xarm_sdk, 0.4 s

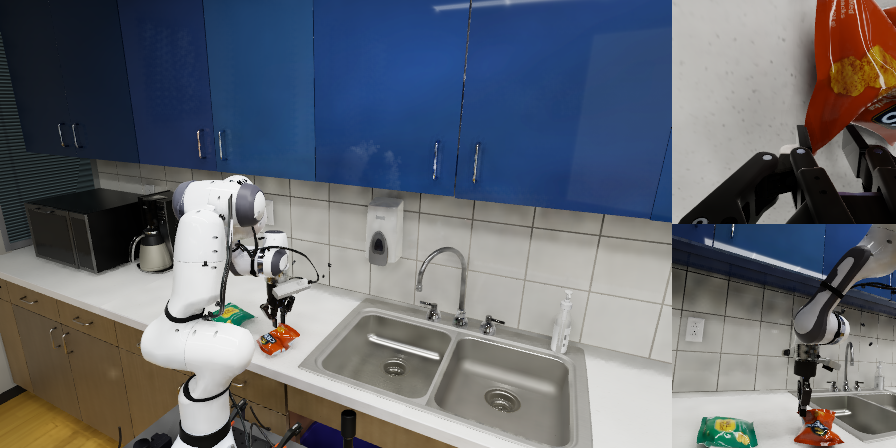R 510 148 61, 0 0 -100, -93 38 0, 30. Camera -575 -641 837, 85 44 -29, 46 -89 0
arm.set_servo_cartesian([509.6, 147.6, 61.2, 179.9, -0.2, -112.0])
arm.set_gripper_position(293)

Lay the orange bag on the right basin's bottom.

arm.set_servo_cartesian([511.2, 147.9, 59.8, 180.0, 0.3, -111.6])
arm.set_gripper_position(240)
